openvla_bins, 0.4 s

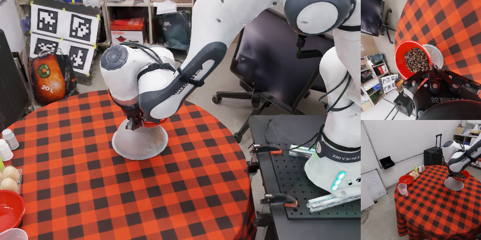R -124 6 1138, 8 44 89, -26 88 -41, 6. Camera 889, 0 -76 -65

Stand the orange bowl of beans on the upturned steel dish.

113 130 130 128 127 127 0
